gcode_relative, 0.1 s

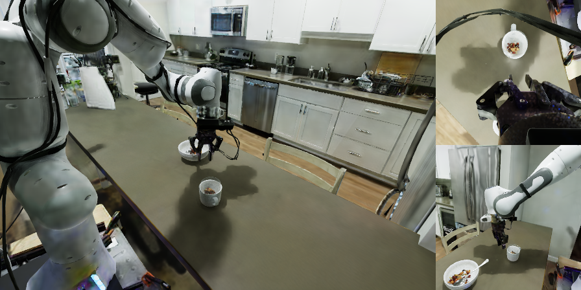R 487 59 144, -17 -10 -98, -89 43 11, 40. Camera 6 -500 617, 62 62 -49, 72 -70 2

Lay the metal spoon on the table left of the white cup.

G91 G1 X2.5 Y9.8 Z-0.3 A-1.0 B0.0 C0.1 S40.2
